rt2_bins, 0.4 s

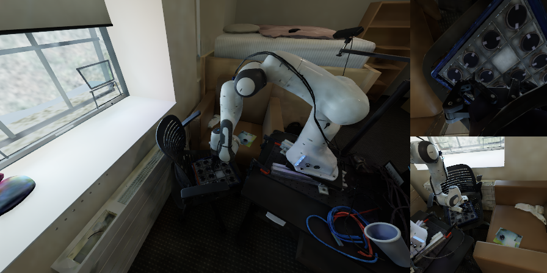R 435 81 -251, -3 -1 -100, -14 99 -1, 79. Camera 117 684 618, 44 -63 -65, -82 -57 0

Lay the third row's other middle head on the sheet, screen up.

0 128 128 128 128 128 128 26
